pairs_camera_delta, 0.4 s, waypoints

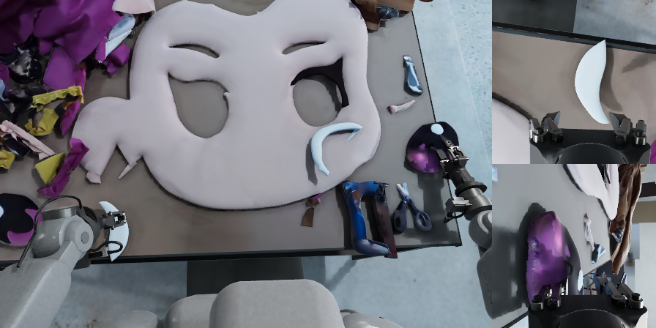R 595 -66 1111, -10 -76 64, -4 -64 -77, 42. L -361 145 956, -5 5 100, -98 17 -5, 76. Camera 1076, 0 -30 -95

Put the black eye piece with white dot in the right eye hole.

R: position x=+14 y=+3 z=-27 rotation rx=+0.4 ry=+0.3 rz=+0.4 grip=+1 | L: position x=+0 y=+0 z=+0 grip=+1
